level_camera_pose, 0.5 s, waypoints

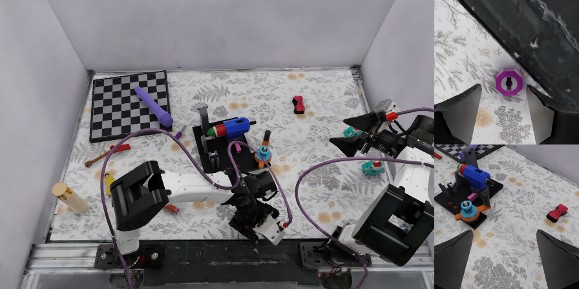R 341 729 482, -77 9 63, 63 1 78, 80. L 88 923 263, 38 87 -33, -69 2 -72, 59. Camera 963, -2 86 51, 100 2 0
R585682370423509563563501578080 L522731316538587467431502428059

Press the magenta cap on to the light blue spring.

R585682371423509563563501578080 L522735314537587467432500426058
